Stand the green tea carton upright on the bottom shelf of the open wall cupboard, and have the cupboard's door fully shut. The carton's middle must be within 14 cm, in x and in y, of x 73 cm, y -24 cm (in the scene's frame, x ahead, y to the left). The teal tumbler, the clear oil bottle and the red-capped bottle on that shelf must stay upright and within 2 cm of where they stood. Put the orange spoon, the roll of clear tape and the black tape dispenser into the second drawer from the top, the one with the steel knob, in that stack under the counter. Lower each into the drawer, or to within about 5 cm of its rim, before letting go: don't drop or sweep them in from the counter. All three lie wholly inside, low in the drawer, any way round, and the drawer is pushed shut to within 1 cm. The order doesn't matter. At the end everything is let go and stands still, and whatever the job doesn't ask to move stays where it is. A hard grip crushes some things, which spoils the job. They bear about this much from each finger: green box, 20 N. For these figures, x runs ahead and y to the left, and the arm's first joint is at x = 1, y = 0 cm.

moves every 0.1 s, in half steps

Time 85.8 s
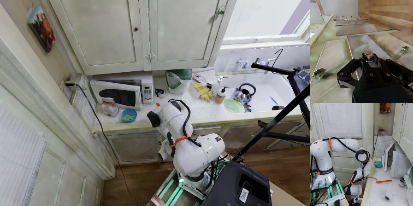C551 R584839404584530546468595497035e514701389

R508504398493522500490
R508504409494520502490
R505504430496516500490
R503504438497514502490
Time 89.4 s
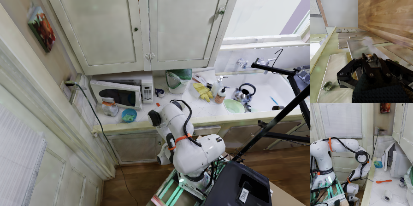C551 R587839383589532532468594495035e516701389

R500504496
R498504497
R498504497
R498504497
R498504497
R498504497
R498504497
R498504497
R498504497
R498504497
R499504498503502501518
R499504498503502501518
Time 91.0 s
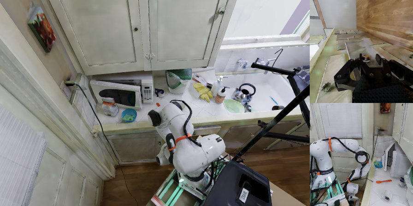C551 R585841381589535530465594495053e516701389

R514490515504498495500
R513490513503498493500
R510490512501498494500
R505492508
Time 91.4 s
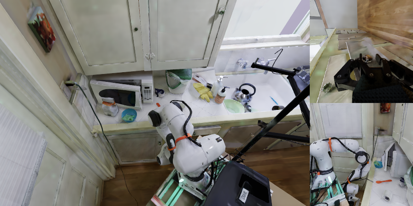C551 R586840382589533530467594497053e516702389

R500494504
R499496503
R471486492
R444476483497502499500
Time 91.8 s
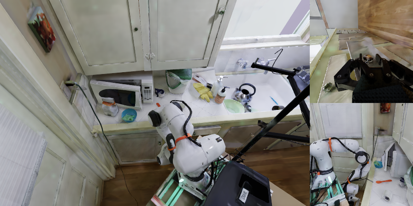C551 R586840382590532530468595498053e516701389

R418466476496502500500
R422464481
R408442483484510501478
R397424480474520500478
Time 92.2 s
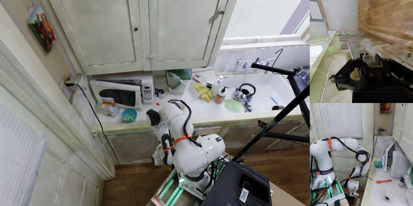C551 R575837378591532525468595496045e513697389

R382406486466528503460
R371396492462532508461
R388406515474520519471e520362523
R408422535488508529482e520364516
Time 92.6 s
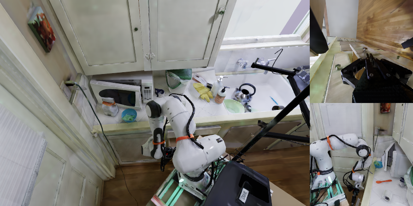C551 R556826378592538509463592487004e513684391

R440440536498498530492
R453458537507490536500
R458470546514480541500
R456478564523474547500
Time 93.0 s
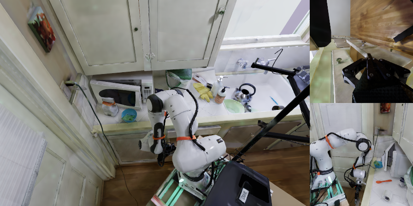C551 R549822383587548511453587488000e514673392

R454478572527474549500
R456476569527474549500
R458476565527474549500
R466496555523476547500
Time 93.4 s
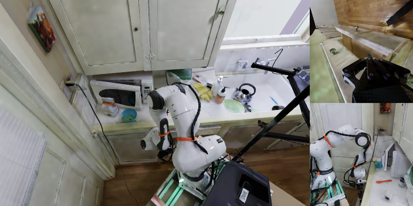C551 R542821397570564533435575493000e516663391

R477514541519480540500
R484524527513486532500
R492532510505492523500
R494536499501494516500
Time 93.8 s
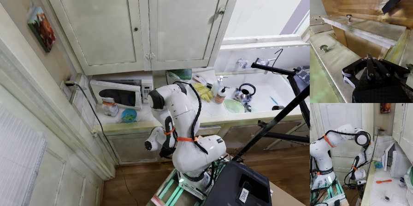C551 R540823403560568543427568494000e517662391

R497538495498496511500e495524503
R497538495497498509500
R495538496497498509500
R493534497497496509500
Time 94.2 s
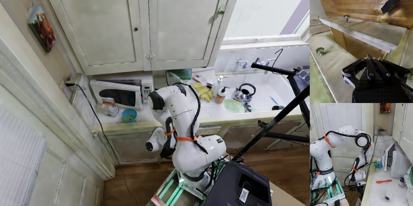C551 R542827403559568543426567495000e517666392

R492534495497496509500
R492532495497496509500
R492528495497496509500
R491522497498496508500
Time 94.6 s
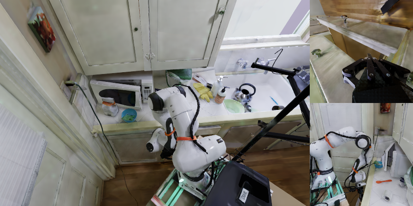C551 R542830403559568543426567495000e517668393

R491516497498496508500
R488512496498496508500
R488510496498496508500
R488510496498496508500
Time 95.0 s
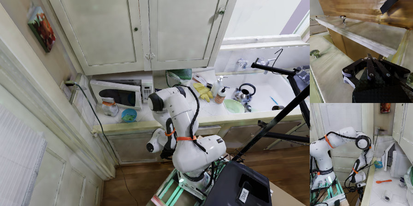C551 R542831403558569544425566494000e517669393

R491508497497496507500
R495504496
R496502498
hold
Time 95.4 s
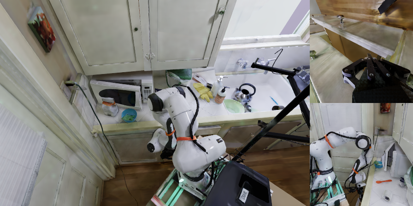C551 R541832402555571544424564492000e516669392

hold
hold
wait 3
R504498483493502497500
R504498466487502491500
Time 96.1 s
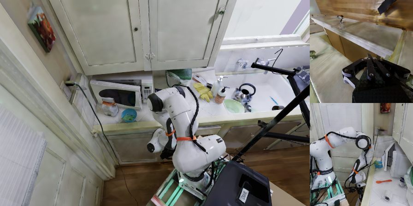C551 R541832402555571544423564492000e516669392

R510498441481502489500
R511496421476504485500
R510496408474504481500
R510496396471504481500
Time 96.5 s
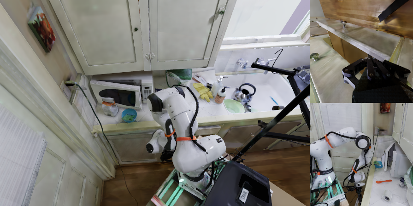C551 R542833395559572537427567487000e515670392

R508498409476504485500
R510498408477504486500
R512496414477504486500
R512496419477504486500
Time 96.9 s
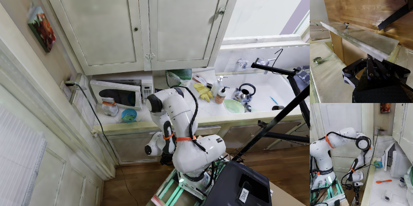C551 R542833386563572530430569482000e514671392

R509496432481504489500
R509496437485504491500
R508496442487504491500
R508494445489502490500
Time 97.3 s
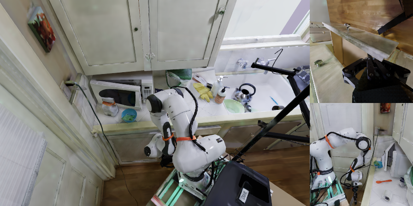C551 R543833380564572527431569480000e514671392

R506494451489502490500
R508494452490502492500
R508494452492502491500
R508494452492502491500
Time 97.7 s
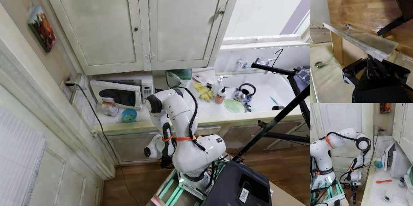C551 R543833378565572525431569478000e514672391

R508494450491502489500
R507492455492502491500
R508492461492502491500
R507492467495500492500
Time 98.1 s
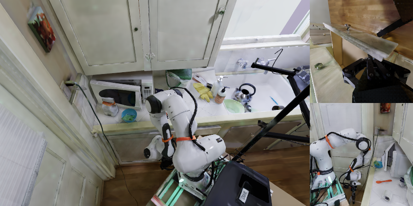C551 R543833375565572524432569478000e513672391

R508492471495502492500
R507492474495502492500
R507492474495502492500
R507492477495500492500
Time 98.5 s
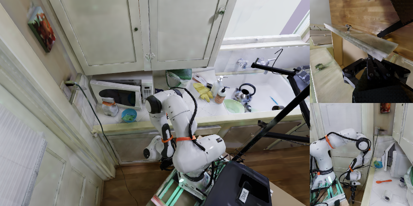C551 R544833373566571523433570477000e513673391

R505492482497500495500
R505494490
R503494498
R503496505
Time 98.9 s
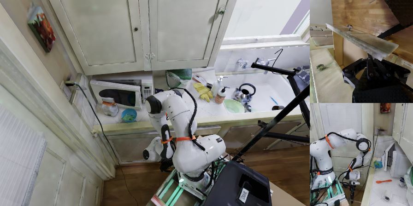C551 R544833371568570522434571476000e513673391

R503496505
R503496505
R503496505
R502498506
R502498506
R500498504
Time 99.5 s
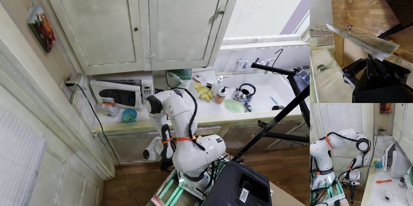C551 R544832371568570522434571476000e513673391

R499498506
R496498505
R496498505
R496500505
R496500505
R496500505
R496502505
R490466521498496501500
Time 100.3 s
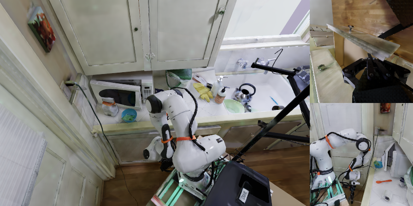C551 R545832371568570521434571476000e514673392

R484428539494492502500
R481388552492492503514
R485360557490496506512
R490344554489500509529
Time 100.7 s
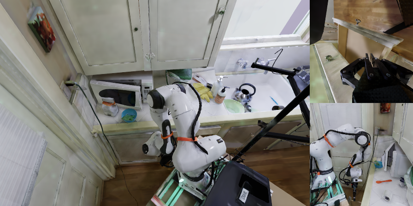C551 R543822378567570523435571472012e516661391

R494338546487502513519
R500336540488506515536
R501336535486510516527
R502336532488514515527
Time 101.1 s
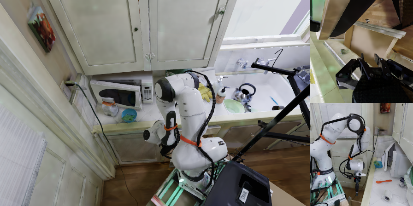C551 R543800386564575517432566469042e527636385

R500336533489516516517e570332368
R499336536489518516517
R499336536490520518509
R494342549492518522521
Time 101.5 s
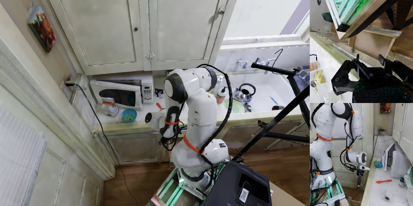C551 R543775392561579503424559472070e537613365

R489348561495514525513
R480368587499506529511
R471388607503498534500
R466422610504490533500
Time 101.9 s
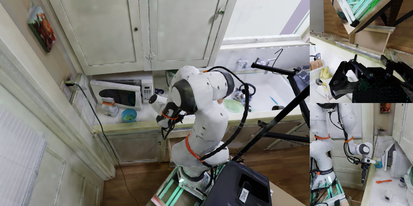C551 R541756403550587499416548474083e542602346

R461448610506488532500
R459468607505486530500
R466484581504490521500
R469490584504490521500
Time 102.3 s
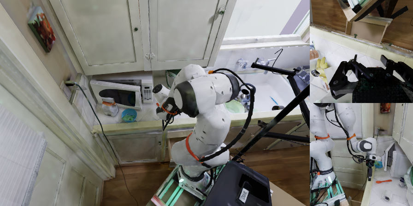C551 R538750416539592504413538469083e543601343

R464494592506488525500
R458496605507486529500
R468502587505490523500
R468504592507490522500
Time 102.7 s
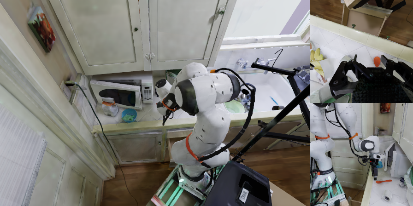C551 R534748426528595509412530464083e544601344

R463506598509490525500
R456504609511488528500
R467506590508492523500
R468506594511492524500
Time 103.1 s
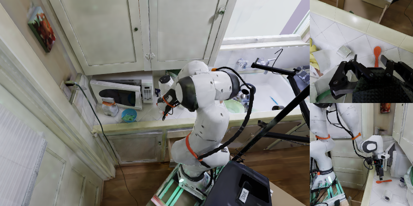C551 R530747437517597515411522460083e546603349

R462506600515492526500
R458506608517492530500
R455506615518492531500
R455506615519492533500
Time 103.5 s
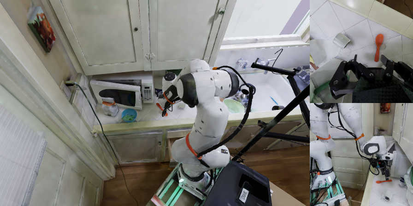C551 R526746447506597522411515458083e547605353

R456508609519494530500
R465510586515496524500
R467510578513496520500
R467508571510496520500
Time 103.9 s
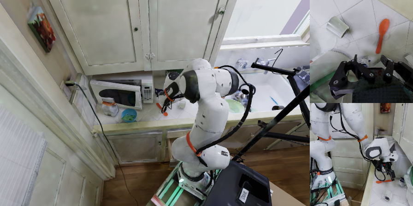C551 R522746458493595530411508455083e551608360

R468504568510498520500
R472504563509498518500
R476506556510500515500
R477506550509500513500e517526537
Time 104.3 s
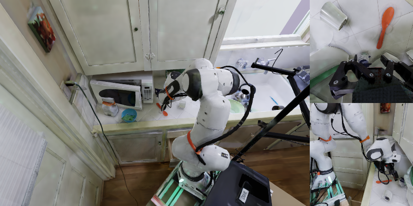C551 R520746464488593534411505454083e554610364

R478506547506500513500
R477504546506500513500
R478502547508500512500
R483502544508500512500
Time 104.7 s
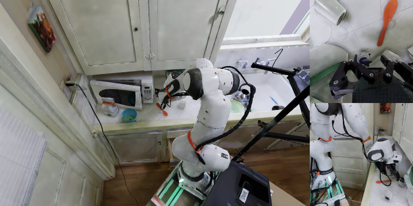C551 R519746466485592535411503454083e555612366

R485504536504500509500
R486504530503500508500
R487504528503502508500
R487502528503502508500
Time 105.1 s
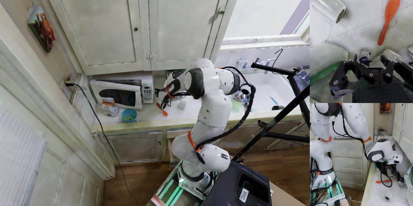C551 R518746468483592536412502453083e557613367

R487502525503502505500
R491502523
R494504516
R494504509
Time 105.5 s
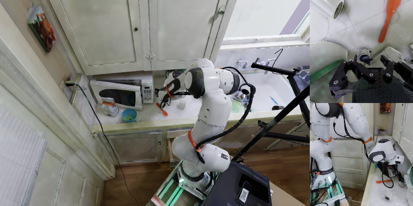C551 R517746470481591537411500454083e557614369

R495502503
hold
hold
R503498498
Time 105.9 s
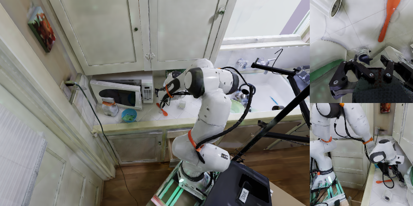C551 R516747471480591537411500454083e557615370

R506498498
R506496498
R503496498
R502496496
